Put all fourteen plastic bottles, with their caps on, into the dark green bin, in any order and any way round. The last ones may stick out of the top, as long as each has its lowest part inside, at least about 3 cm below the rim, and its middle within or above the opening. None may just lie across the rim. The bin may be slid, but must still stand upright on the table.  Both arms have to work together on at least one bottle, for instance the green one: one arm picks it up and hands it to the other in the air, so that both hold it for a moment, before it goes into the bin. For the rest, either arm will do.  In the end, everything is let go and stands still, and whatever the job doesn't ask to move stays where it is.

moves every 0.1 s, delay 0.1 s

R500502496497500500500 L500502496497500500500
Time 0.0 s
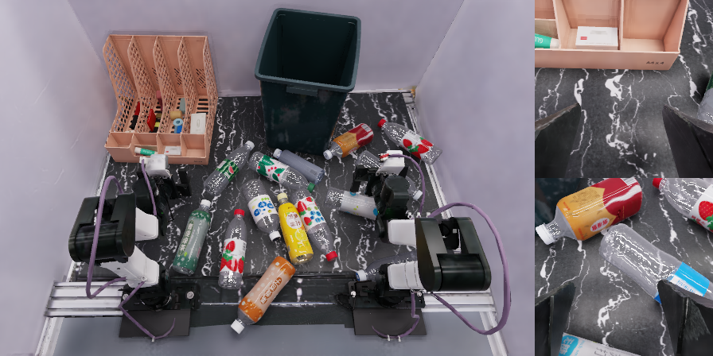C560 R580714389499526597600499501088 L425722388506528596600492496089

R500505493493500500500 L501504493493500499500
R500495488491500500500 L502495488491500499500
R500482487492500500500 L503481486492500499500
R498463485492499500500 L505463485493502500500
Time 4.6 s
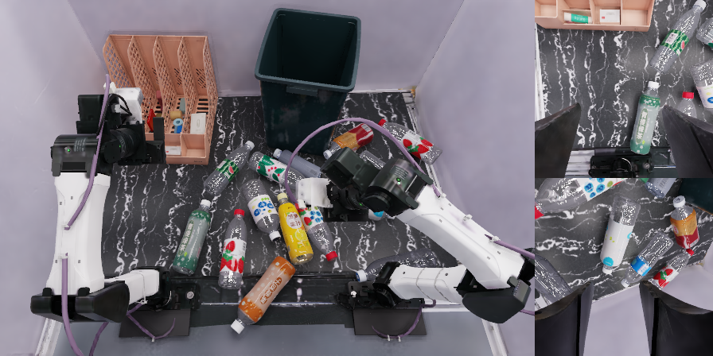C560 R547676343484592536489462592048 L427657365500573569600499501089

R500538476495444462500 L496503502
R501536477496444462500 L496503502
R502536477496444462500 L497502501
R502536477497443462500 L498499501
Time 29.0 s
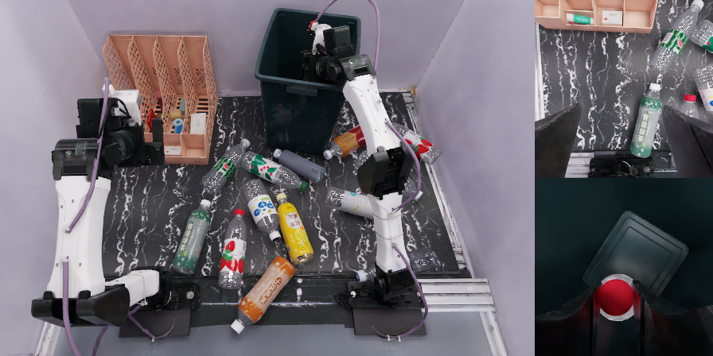C560 R529674445461560569591513540030 L426658365499571570600499502088

R503499499500498499540
R504499500500498499540
R504500499500498499525
R504500500500499499519
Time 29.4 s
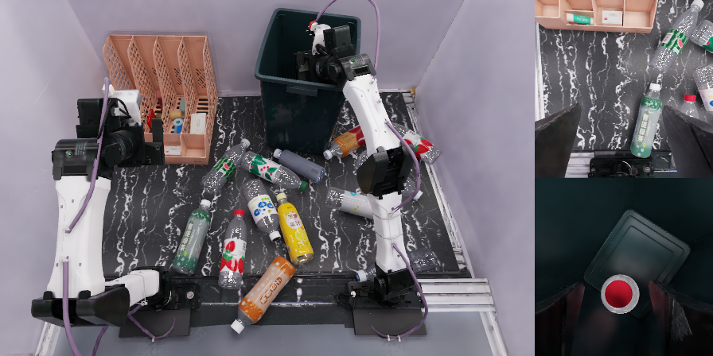C560 R528674445460561569590513542072 L426658365499571570600499502088

R503499500500499499513
hold
hold
hold
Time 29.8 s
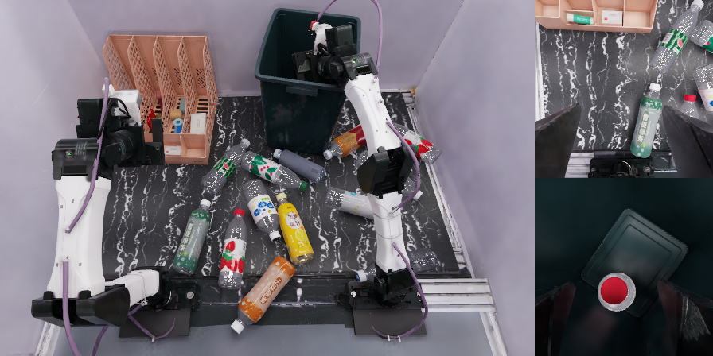C560 R530674445460561568590512543088 L426658365499571570600499502088

hold
hold
hold
hold
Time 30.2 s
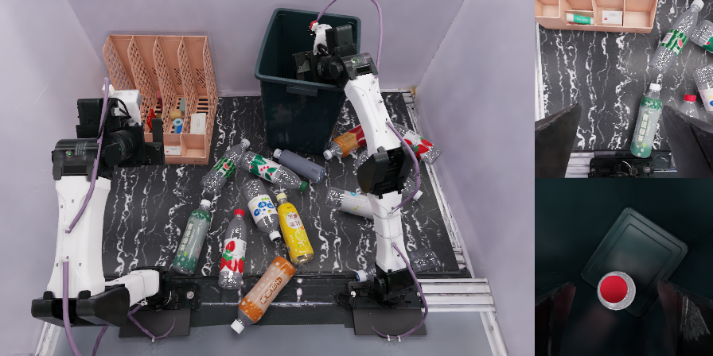C560 R530674445460561568590512543088 L426658365499571570600499502088

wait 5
R499490504504501501500 L507507496496499498500
R497481509508502503500 L513514492493499495500
R496460514516502505500 L530529483484500492500
R494439519524503507500 L545544475476501489500
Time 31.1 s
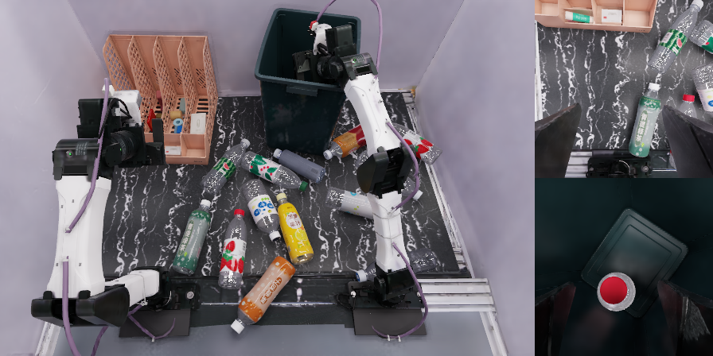C560 R529674445459560569590512543088 L427660365499573569600498503088

R495420513528503508500 L561557466468502489500
R497404504530504508500 L567565461463501491500
R506395480527504506500 L570567456461500496500
R514391461523504504500 L569565454462499500500
